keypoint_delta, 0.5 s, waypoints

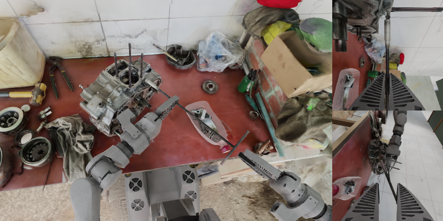R 306 612 164, -76 0 65, -11 -99 -13, 47. L 79 612 362, 64 7 76, 4 -100 6, 8. Camera 830, 7 88 46, 100 -8 0

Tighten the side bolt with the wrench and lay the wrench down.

R500500500501504500499495499 L495499505499508500500491501
